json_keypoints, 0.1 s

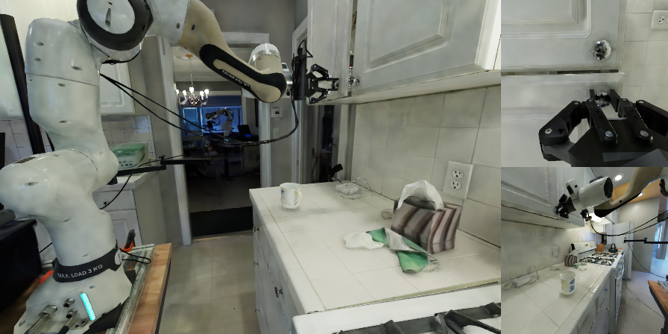R 778 169 500, 99 -12 -1, -1 2 -100, 31. Camera 286 -521 382, 23 95 -22, 97 -24 -4
{"arm": {"points": [658.7, 183.8, 501.1, 778.0, 168.5, 525.6, 777.7, 169.6, 474.4]}}

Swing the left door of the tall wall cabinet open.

{"arm": {"points": [599.4, 214.2, 501.5, 717.9, 194.4, 520.5, 717.7, 194.5, 481.1]}}
